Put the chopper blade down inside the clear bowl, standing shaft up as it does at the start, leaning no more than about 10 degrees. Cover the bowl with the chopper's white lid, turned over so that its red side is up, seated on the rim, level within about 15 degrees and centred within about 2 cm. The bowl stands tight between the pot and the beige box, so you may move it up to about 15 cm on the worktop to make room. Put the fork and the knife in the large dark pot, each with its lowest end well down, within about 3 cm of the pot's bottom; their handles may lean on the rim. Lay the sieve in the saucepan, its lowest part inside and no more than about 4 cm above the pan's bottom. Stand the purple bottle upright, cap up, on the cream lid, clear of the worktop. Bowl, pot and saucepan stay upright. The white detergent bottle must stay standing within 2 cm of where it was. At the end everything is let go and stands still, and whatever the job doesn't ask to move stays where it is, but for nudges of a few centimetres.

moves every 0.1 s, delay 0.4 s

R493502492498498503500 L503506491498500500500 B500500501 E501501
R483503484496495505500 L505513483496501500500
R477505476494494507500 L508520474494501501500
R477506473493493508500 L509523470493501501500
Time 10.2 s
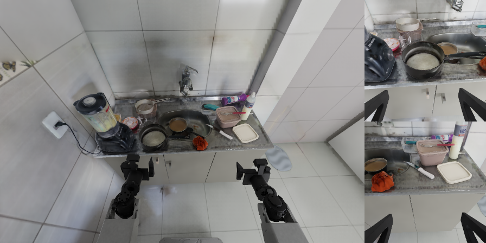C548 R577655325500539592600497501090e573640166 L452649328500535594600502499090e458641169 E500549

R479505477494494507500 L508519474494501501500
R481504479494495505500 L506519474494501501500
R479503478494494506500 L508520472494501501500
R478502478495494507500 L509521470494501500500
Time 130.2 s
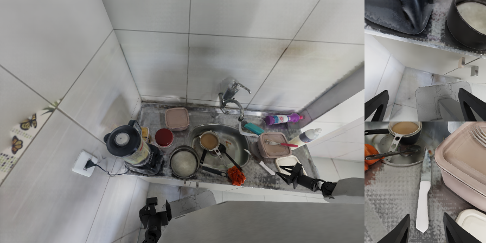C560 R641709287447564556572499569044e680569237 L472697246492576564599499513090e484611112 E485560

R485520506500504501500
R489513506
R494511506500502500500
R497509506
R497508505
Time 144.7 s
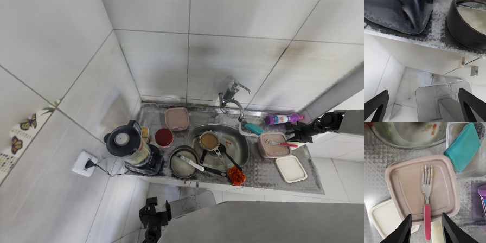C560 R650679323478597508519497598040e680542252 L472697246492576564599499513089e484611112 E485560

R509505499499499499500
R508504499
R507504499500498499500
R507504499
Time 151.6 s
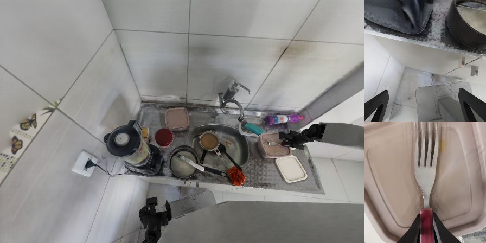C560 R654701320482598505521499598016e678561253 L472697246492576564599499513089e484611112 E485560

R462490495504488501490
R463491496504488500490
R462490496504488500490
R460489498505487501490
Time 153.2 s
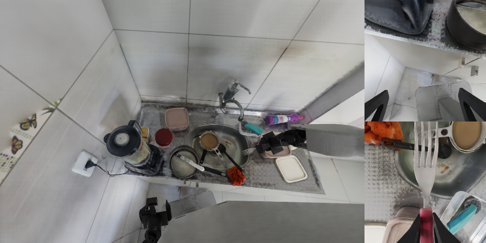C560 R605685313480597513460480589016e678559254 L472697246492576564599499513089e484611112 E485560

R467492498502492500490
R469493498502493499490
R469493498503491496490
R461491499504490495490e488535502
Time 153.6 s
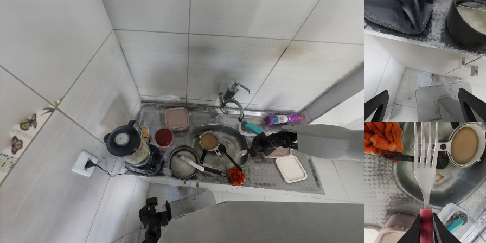C560 R597684311483598513450480584016e677564255 L472697246492576564599499513089e484611112 E485560

R465491498502493499490e490528501
R467496494501494499490
R469499491501493496490
R460495498503492496490
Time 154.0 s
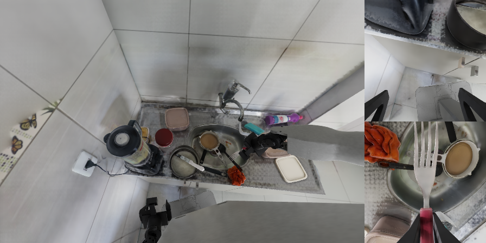C560 R586681311486598515438480576016e674573256 L472697246492576564599499513089e484611112 E485560

R464492501502495500490
R466493504503496500490
R468497504504496497490
R460497504504496497490
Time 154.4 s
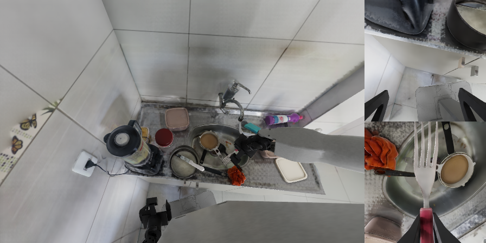C560 R574681308491598515430483569016e670584258 L472697246492576564599499513089e484611112 E485560

R465497501502497501490
R468497504502499501490
R470500506503500498490
R461500509504499498490
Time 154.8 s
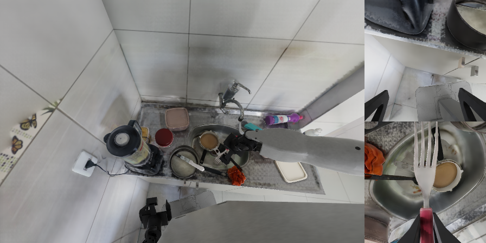C560 R562680309494598519425483564016e663596261 L472697246492576564599499513089e484611112 E485560

R465499504503499501490
R468498504502499501490e475523504
R470501505503500498490
R462503505504500498490
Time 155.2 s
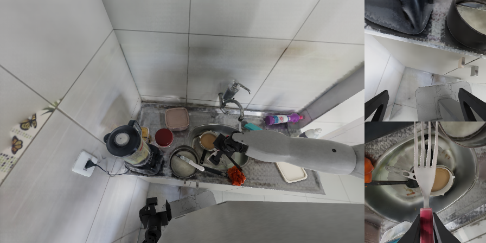C560 R548681310496597522423483561016e652607265 L472697246492576564599499513089e484611112 E485560

R467501499
R468498504502499501490
R469499508503500499490
R463501509504500498490
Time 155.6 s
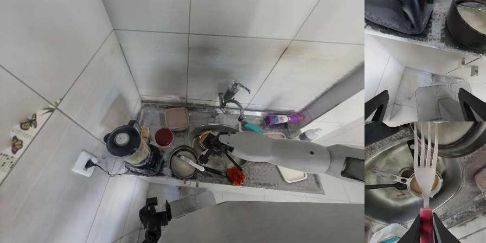C560 R538682312498597525422483560016e643616267 L472697246492576564599499513089e484611112 E485560

R468498504
R469499502502500501490
R469502505503500499490
R463503508504500498490
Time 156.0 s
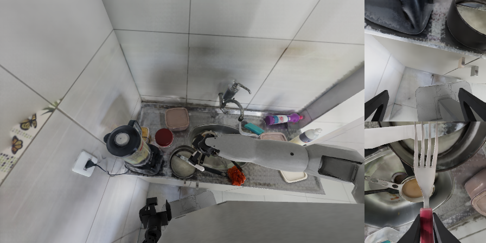C560 R527684313500596528421483559016e632623271 L472697246492576564599499513089e484611112 E485560

R468498503
R473505502502500501490
R481514504502500499490e480502507
R483517505e480502507
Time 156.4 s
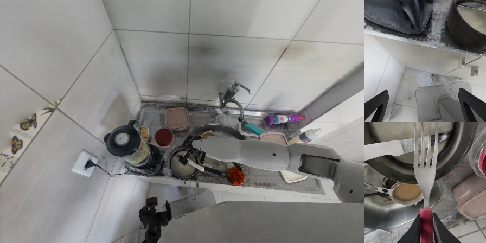C560 R515686314502595531420482558016e621628274 L472697246492576564599499513089e484611112 E485560

R486507504
R490504503
R496507502
R500510501
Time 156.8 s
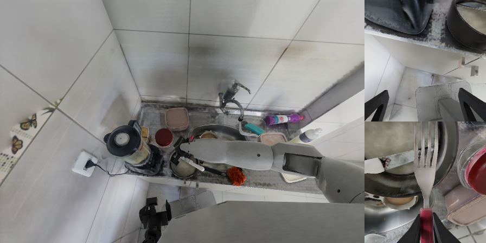C560 R506691314503594533420483557016e611631276 L472697246492576564599499513089e484611112 E485560

R501509500
R500508499
R499507499
R498506499
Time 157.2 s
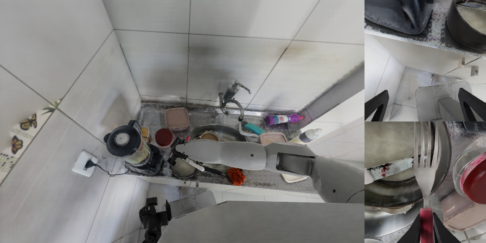C560 R502694315502594534419481556016e607632276 L472697246492576564599499513089e484611112 E485560

R498505499
R498504499
hold
Re500497504
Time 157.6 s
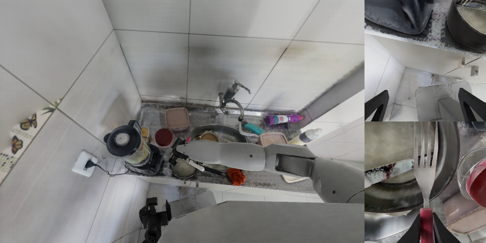C560 R503698316503594535420481557016e607633275 L472697246492576564599499513089e484611112 E485560

R498498499e500496504
R499497501
R499496504
R499496503
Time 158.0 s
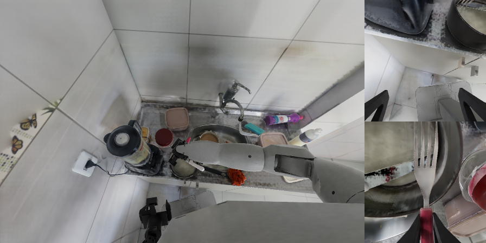C560 R503700315503594534420482557016e607633275 L472697246492576564599499513089e484611112 E485560

R499497501
hold
hold
R501511501
